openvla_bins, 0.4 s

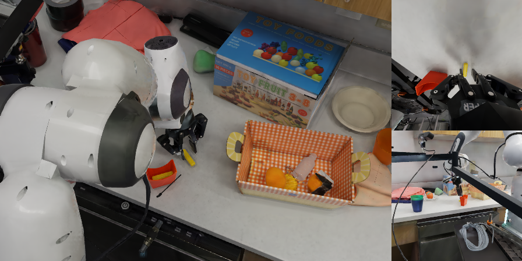R -21 54 1199, 15 69 71, 83 -48 29, 32. Camera 1060, 0 -55 -84

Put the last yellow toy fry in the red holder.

128 131 131 127 128 128 93
